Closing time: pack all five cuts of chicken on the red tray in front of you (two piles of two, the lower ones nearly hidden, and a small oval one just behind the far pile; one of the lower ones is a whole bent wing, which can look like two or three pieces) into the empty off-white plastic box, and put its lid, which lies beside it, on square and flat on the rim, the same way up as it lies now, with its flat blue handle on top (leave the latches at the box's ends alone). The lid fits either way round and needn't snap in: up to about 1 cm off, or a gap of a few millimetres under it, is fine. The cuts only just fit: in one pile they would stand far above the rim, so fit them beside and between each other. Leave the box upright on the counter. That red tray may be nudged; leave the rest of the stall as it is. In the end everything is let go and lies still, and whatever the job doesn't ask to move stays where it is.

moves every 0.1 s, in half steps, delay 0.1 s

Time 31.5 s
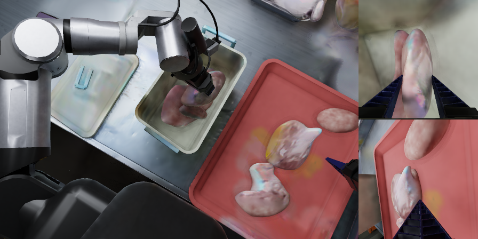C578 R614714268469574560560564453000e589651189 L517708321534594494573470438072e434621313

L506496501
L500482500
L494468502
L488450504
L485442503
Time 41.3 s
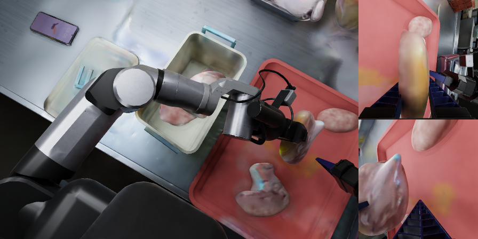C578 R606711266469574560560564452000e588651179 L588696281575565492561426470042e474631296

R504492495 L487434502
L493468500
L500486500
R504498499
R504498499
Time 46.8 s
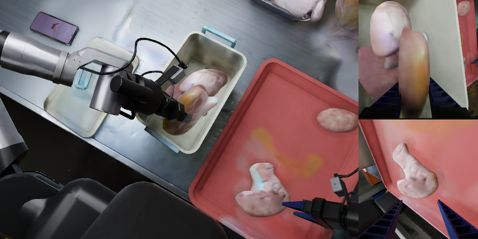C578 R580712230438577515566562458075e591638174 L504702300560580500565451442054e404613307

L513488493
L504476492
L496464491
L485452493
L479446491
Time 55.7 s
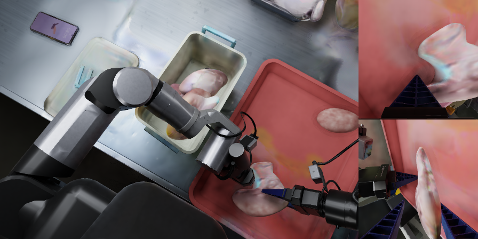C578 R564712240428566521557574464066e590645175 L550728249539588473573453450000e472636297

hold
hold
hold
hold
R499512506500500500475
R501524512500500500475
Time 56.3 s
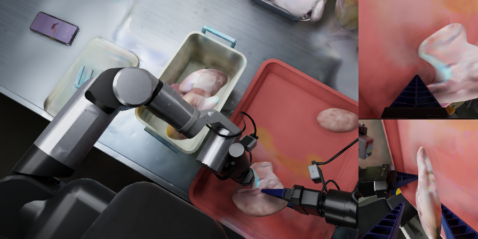C578 R563712241427566521557574464061e590645175 L550728249539588473573453450000e472636297

R501518509500500500460
R504506502500502500460
R503500500500500500466
R503500500500500500467
R501500502502500499467
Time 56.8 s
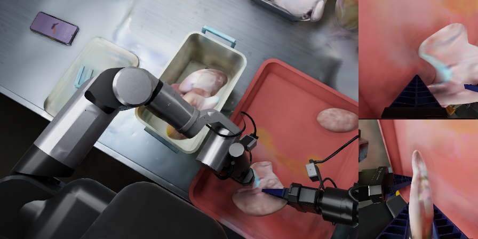C578 R563715242427565521556574464034e589648177 L550728249539588473573453450000e472636297

hold
hold
hold
R503484500 L492478506
R503470500 L485458511
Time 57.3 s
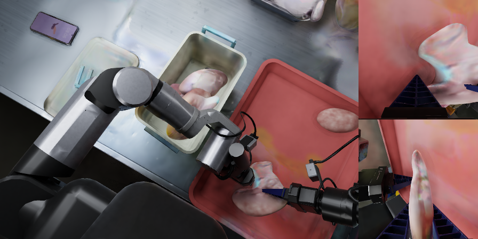C578 R563714242427565521556575464033e590646176 L549727249539588473573453450000e470634299

R505450496 L476428518
R504440492 L466410522
R509422489 L466398525
R511406485 L463396524
R511420487 L463398524
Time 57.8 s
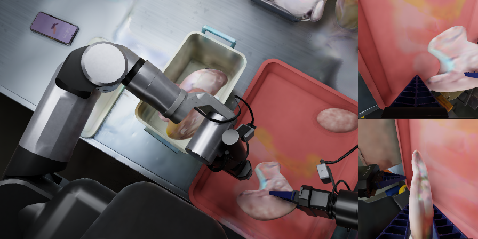C578 R565696240427565522556575464033e591638173 L541704255539588473573453451000e461621304

R507442490 L465400523
R504474492 L471422518
R502492496 L481442514
L487474507
L495492504
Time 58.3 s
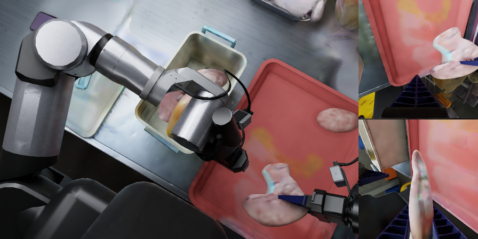C578 R566689239427565521556575465033e592631171 L536686259539588473573452451000e451611307

L496502501
L497502502
L497502502
L497502502
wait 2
L486494518501496502500
L473488534501494502500
R492492516499506498490 L455478557502490503500
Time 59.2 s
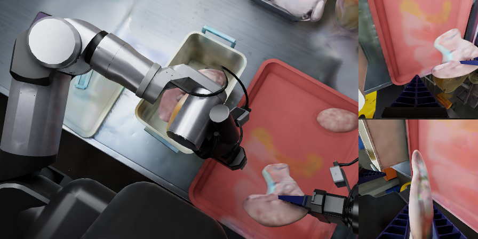C578 R566689239427565521557574465033e592630171 L533685263539589475574454452000e446609308

R482482530498510497490 L443472571502490503500
R469466552501516494490 L438474582502488503500
R460458568503520493490 L435478584501486504500
R452450577503522493490 L432484586501486504500
R449448583501524492490 L432488586502486503500
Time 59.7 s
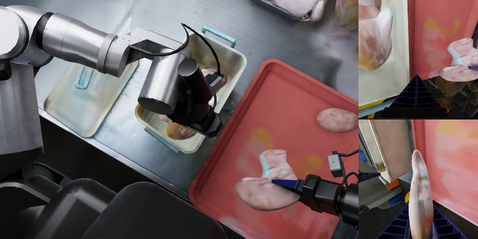C578 R559682251434568531553572455033e592626172 L518679282538590480580457458000e429606310

R449446586503524490490 L430496587502486503500
R448448585503524490490 L430498587502486503500
R446452586501524492490 L431502589501484504500
R443452588504524492490 L432502591501484504500
R441460592503524490490 L431508592502484506500
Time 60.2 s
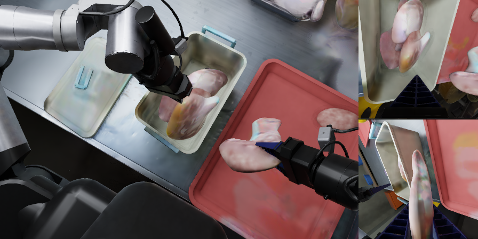C578 R545668276451574547543567440033e593623184 L498678307537592488586461468000e410606307

R439468593503524490490 L429514590502484506500
R437480594503526490490 L428522589501484504500
R437486597503526490490 L428528589501484504500
R437492597503526490490 L433540585501484504500
R439492596503526490490 L435550581502484503500
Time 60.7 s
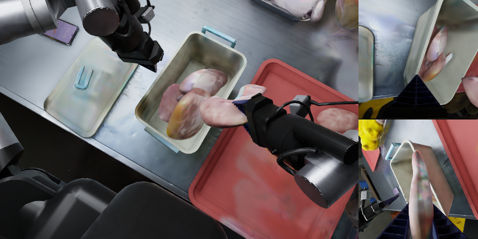C578 R530664301472577557530564429033e590624210 L480684330534594494591466478000e402609305

R440496595500526490490 L437560577502486503500
R442498594500526490490 L439566576501486504500
R453500578501522492490 L441570575501486504500
R464500563503518493490 L439572576501486504500
R478506545501514494490 L438572574501486504500
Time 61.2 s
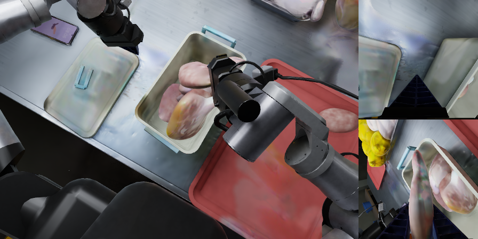C578 R518664320489579561519562424033e578622235 L466698348532595499594468487000e401615306

R483512532502508496490 L438570574502486503500
R494536519 L439566573502486503500
R499554508 L441566572501486504500
R498574501 L454552556501490504500
R496582501 L463538541502490503500
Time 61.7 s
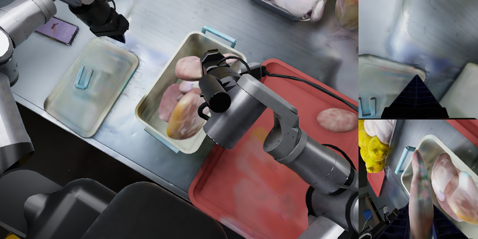C578 R516673325495578562516562423033e573626240 L452715366528596503596472495000e408625310

R494576499 L482518523500494500500
R496564501 L492506506
R495546504
R497538502
R500532500
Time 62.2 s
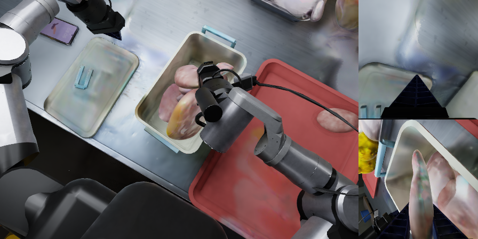C578 R515689326494577563516563424033e573636239 L448718370528596505596472498000e412630311

R502532496
R504526495
R503520493
R503518493
R503518493
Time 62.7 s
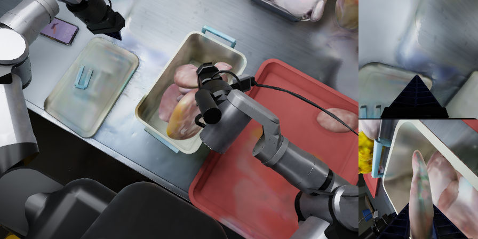C578 R515691326494577564516564425033e573638239 L448718370528596504596472498000e412630311

R503516493
R503516493
R503514493
R503514493
R503514493
R503514493
R503514493
R503514493
R503514493
R503514493
R503514493
R503512493
R503512493496500498514
R503514493496500498514
R501512494497500500511
R494498502
R495494504
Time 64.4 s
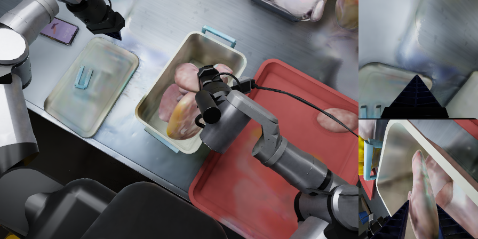C578 R516694325495579562516562423046e573639239 L448718370528596504596472498000e412630311

R497494502
R497496502
R500496503
R500496503
R501486492
R503476483
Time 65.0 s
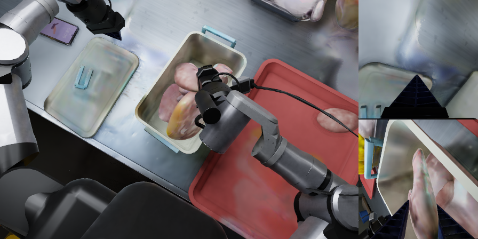C578 R515693324494578562516562423046e573638238 L448718370528596504596472498000e412630311

R505468476
R506464474
R507456468
R509448461
R518458470
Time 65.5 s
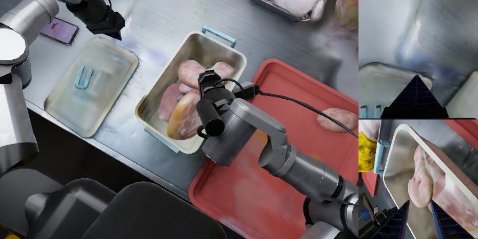C578 R516684317494578562516562423046e577635235 L448718370528596504596472498000e412630311

R526472478
R554486483499502498508
R574490483499500498508
R594500484500502500512
R605508481500502500509
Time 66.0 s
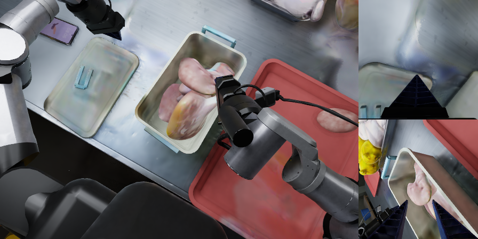C578 R530678312494578562517562424056e585631224 L448718370528596504596472498000e412630311

R610522478497506500513
R609530480496508498509
R608538479492512496512
R610538478492516496509
R608536479492514496512
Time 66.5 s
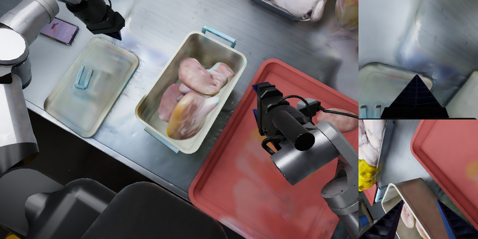C578 R557685307500580560514559421075e592631208 L448718370528596504596472498000e412630311

R610536478489514495509
R610536478489516495512
R610536478489516495509
R610536478489516495512
R612534478491516494508
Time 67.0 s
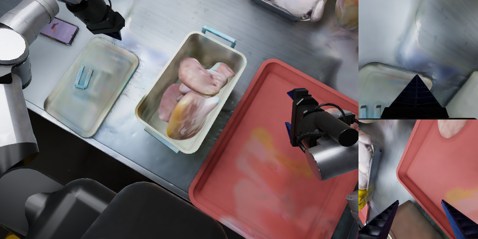C578 R581693302509585553507552415092e593631201 L448718370528596504596472498000e412630311

R611536476491516494508
R610538475489516495505
R607538474489516495500
R607538474489516495500
R603538475489514495500
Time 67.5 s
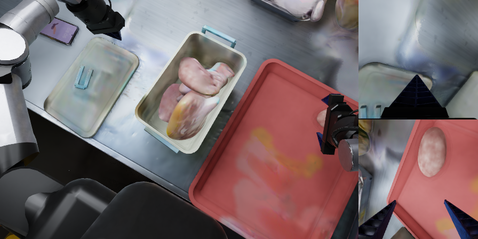C578 R612703296520588543498544410102e593633202 L448718370528596504596472498000e412630311

R598536476489514495500
R578526481492512496500
R557518483494510499500
R529510492497506500500
R511504495
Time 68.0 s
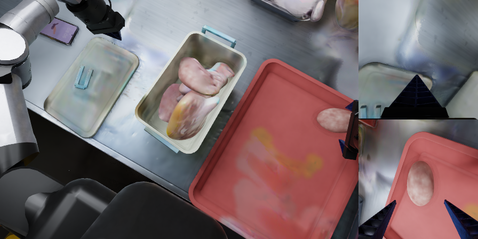C578 R629709293526590536492540409102e592636206 L448718370528596504596472498000e412630311

hold
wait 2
R505520506500498500500
R512536516
R516552523500498500500
R520556525502498499500
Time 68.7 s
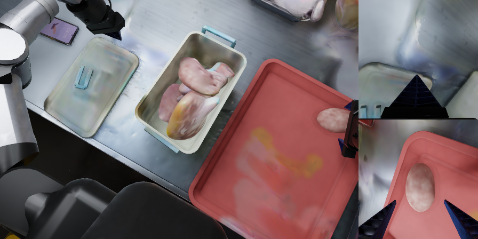C578 R631715296525589537494540408102e590639210 L448718370528596504596472498000e412630311

R517546517
R511534509
R506524505500500500477
R503522500500500500477
R503510498500502500460
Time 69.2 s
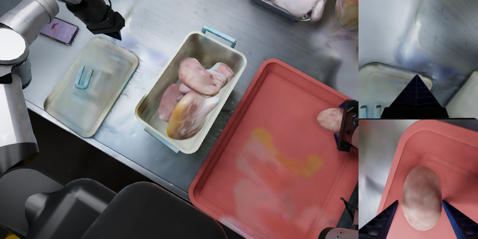C578 R633724299525589538495540409081e586644217 L448718370528596504596472498000e412630311

R502504496500500500460
R500504497500500500460
R500504497500500500460
R500502497500500500460
R500502497498500501460
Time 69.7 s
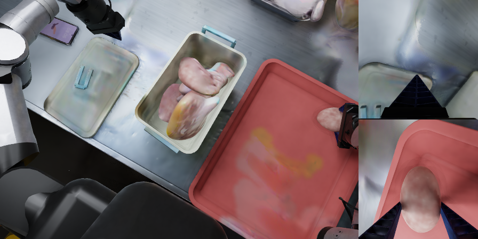C578 R633724299525589538495541409073e586644218 L448718370528596504596472498000e412630311

R500502497
hold
R500490497
R500476497
R499460498
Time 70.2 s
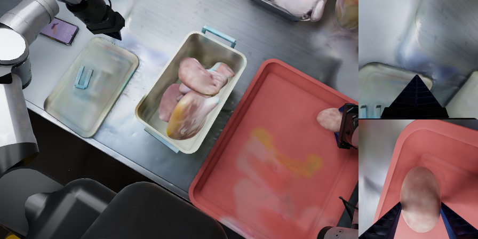C578 R632723298525590537494539408073e587643216 L448718370528596504596472498000e412630311

R494450502
R479434495
R468422486
R466420483
R464424484
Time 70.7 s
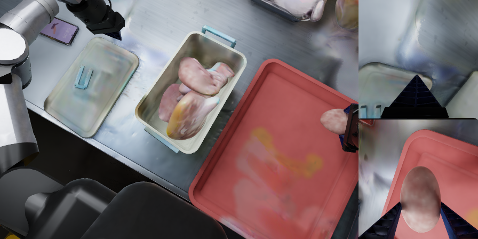C578 R628710294525590536493539408073e591637208 L448718370528596504596472498000e412630311

R473438490
R479450495
R488470501
R499482506
R501492504
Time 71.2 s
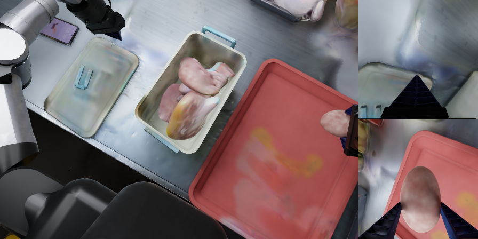C578 R622699291525590537494539408073e593631202 L448718370528596504596472498000e412630311

R502492503
R504492505
R504490505
R501492504
R500496503
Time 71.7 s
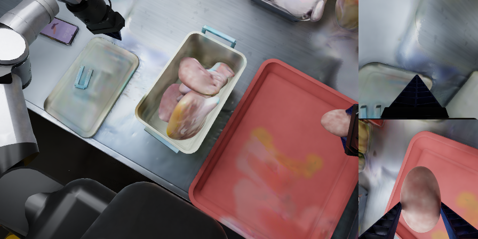C578 R622699292525590537495539408073e593630202 L448718370528596504596472498000e412630311

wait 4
R481494501500496500490
R461490504500490500490
R431484508499482498490
R411482507496476498490
R397476510495470496490
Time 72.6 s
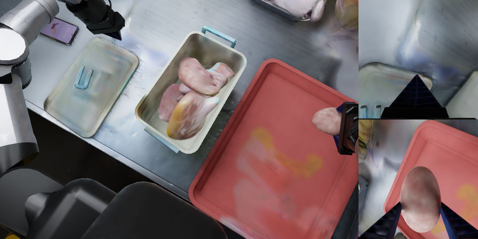C578 R609695293521590539506539408073e593629202 L448718370528596504596472498000e412630311

R391472510496470498490
R388472512496470498490
R388472512496470498490
R385472511496470498490
R387474510496470498490
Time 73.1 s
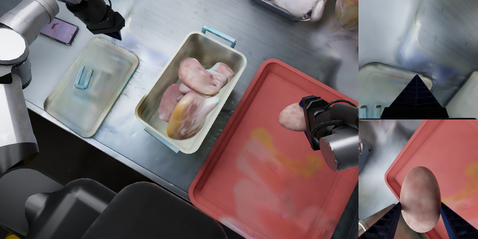C578 R584689295514591540528535410073e593627206 L448718370528596504596472498000e412630311

R387474510496470498490
R388474509495470496490
R388474509495470496490
R388474509496470498490
R388476509494470499490
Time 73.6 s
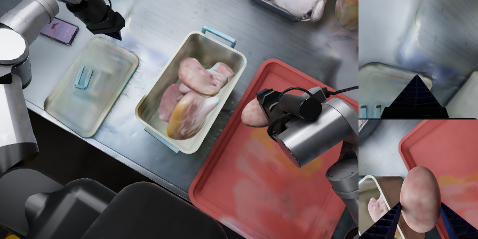C578 R555681298505592539551531420073e588626219 L448718370528596504596472498000e412630311

R388478509493470497490
R389486511495470496490
R389494511496470498490
R388500509495470496490
R390500508495470496490
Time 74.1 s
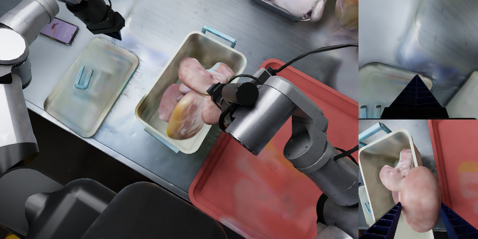C578 R523677301496594534574526438073e574624238 L448718370528596504596472498000e412630311

R390502508495470496490e435478557
R390502508495470496490e430476553
R405502509496474498490
R419502507496480498490
R447508506496486498490
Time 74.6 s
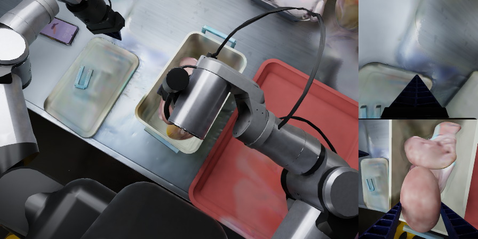C578 R496677303490595529587522457073e559622250 L448718370528596504596472498000e412630311

R462514502497490500490
R484536502
R490556500e498518501
R499568496e503526498
R502566496
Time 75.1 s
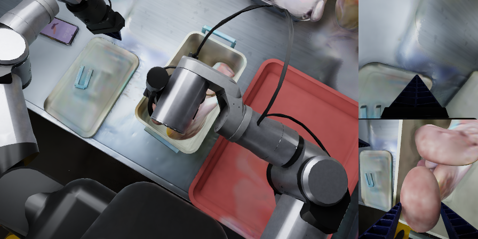C578 R491686304489595528589522461073e554624253 L448718370528596504596472498000e412630311

R502554496
R498544494
R498534497
R496528495
R501520494
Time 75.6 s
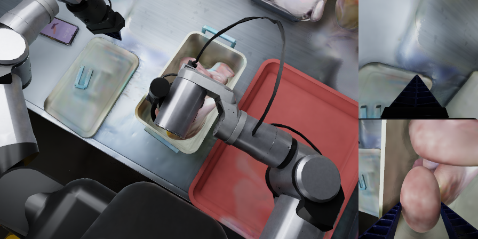C578 R491695304488595529589523461073e555629253 L448718370528596504596472498000e412630311

R503516493
R504512492
R504512492
R504512492
R503512493
R503510493
R503510493
R503510493
R504508495
R505508494
R505508494
R503508493
R504508495
R504508495
R504508495
R503506498498500497514
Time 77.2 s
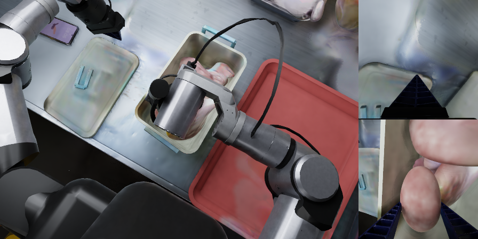C578 R491696304488595529589523461073e554630253 L448718370528596504596472498000e412630311

R502502499498500497514
R502502499499500498511
hold
R500484497
R503470493
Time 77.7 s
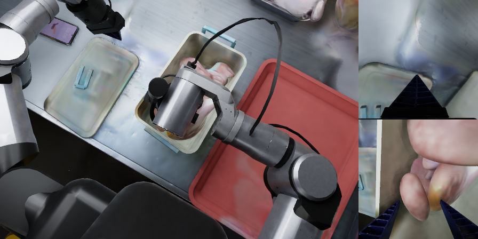C578 R491695304489596527589521461085e554629253 L448718370528596504596472498000e412630311

R504458492
R503454488
R506444488
R511436487
R518456502504508505489
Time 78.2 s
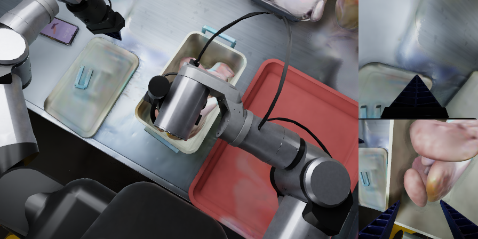C578 R493683300489596527589521460085e557624251 L448718370528596504596472498000e412630311

R524478512506514508489
R539496524507522513473
R549500534508528514478
R557502538509530516467
R555502539510530517477
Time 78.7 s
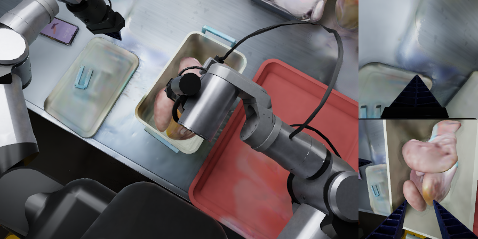C578 R504680307486592536576534445045e566625246 L448718370528596504596472498000e412630311

R557502538509532516467
R554502537509532516477
R544502530509524513477
R535502521507518510487
R515500511502508506500
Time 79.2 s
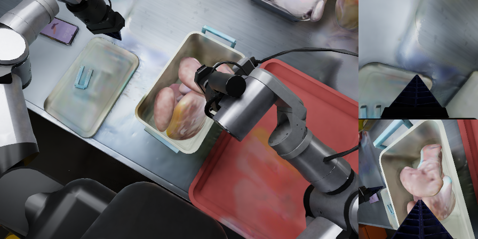C578 R516681316485587547556547431000e574629239 L448718370528596504596472498000e412630311

R504500505
hold
hold
hold
R498516501
R498532501
